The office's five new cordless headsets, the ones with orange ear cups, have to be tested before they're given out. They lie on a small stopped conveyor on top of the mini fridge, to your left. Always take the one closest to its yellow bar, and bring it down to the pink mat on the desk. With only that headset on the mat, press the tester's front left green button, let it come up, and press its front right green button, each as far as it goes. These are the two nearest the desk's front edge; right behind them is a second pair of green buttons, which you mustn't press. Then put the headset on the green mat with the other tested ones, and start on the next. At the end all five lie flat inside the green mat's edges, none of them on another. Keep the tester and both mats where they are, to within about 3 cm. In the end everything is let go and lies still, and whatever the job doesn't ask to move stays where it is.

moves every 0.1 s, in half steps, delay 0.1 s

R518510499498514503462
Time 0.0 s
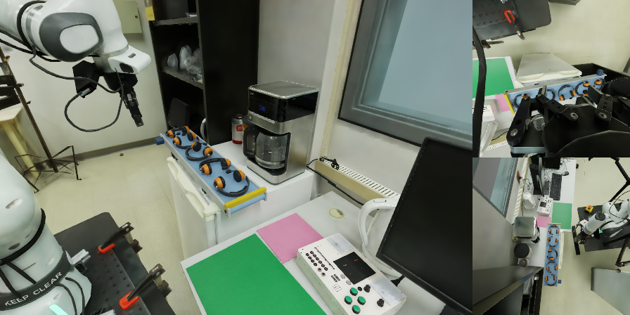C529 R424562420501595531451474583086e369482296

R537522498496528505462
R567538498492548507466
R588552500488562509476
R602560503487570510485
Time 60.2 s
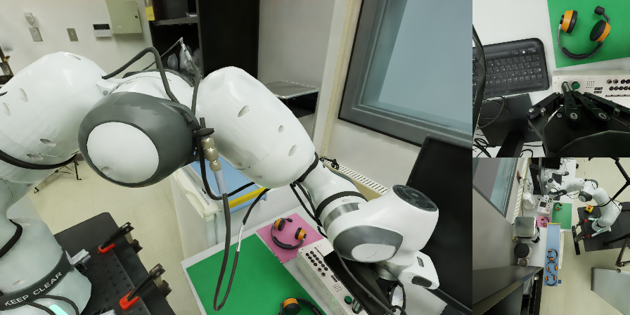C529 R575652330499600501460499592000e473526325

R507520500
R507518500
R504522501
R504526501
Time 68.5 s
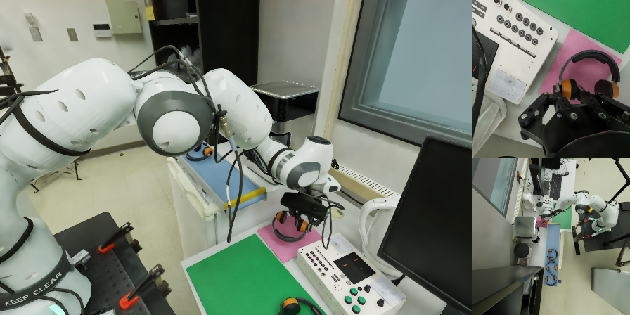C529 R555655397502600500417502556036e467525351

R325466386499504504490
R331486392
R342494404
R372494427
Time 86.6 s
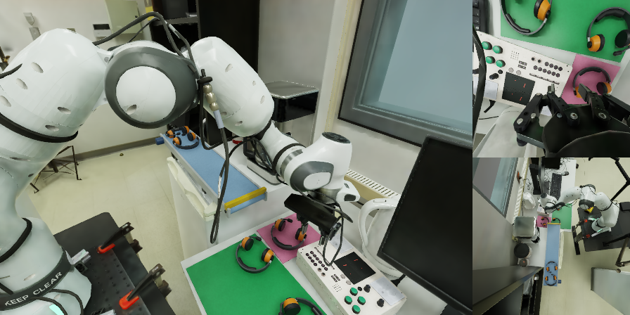C529 R559647372500600500436500577046e465516344

R453494335500554500460
R483492358500540500463
R510494376501528498473
R538496401501518498483
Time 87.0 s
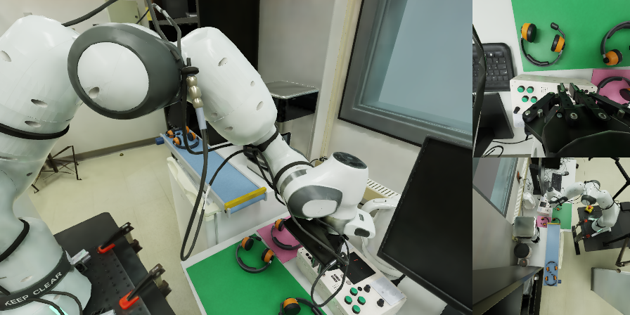C529 R558647349500600499455501589008e465512337

R561500418503512500492
R565512442502506501500
R563526458
R552538472
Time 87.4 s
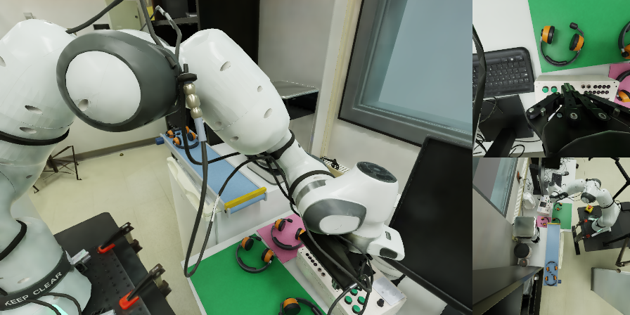C529 R568646337502600499460501592000e468516332

R545544481
R530536488
R517526491
R506516492
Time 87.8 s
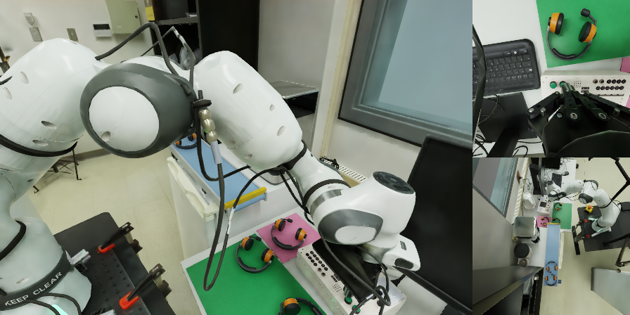C529 R573650337501600499460501592000e471522332

R499508492
R496504492
R495504491
R495504494
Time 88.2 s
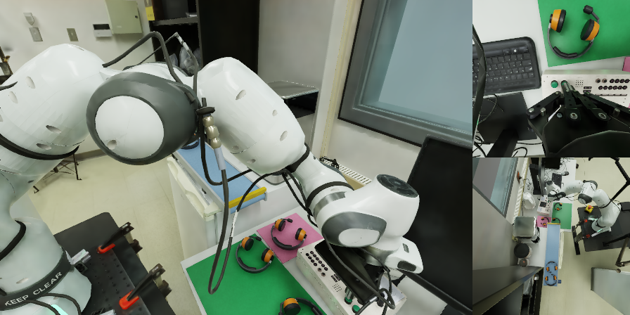C529 R573650336500600500460501591000e472523331

R497504498
hold
hold
hold
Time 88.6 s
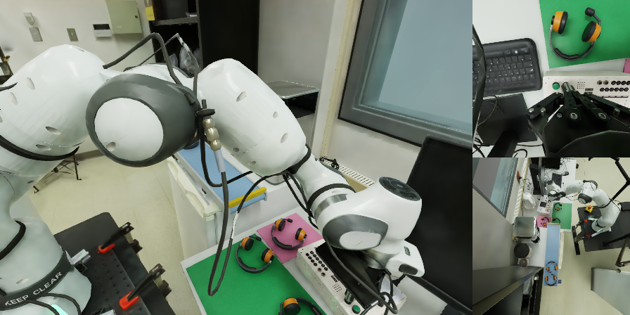C529 R573651335500600500459500591000e472524331

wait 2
R500508503
R502518501
R503522500
R503522500
R506520499
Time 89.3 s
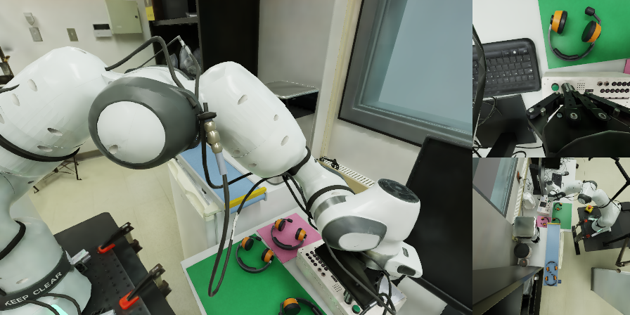C529 R572653335499600500459500591000e472524331

R506518499
R503522500
R503526500
R503530500
R501532498
R500538500
R498544499
R496548499
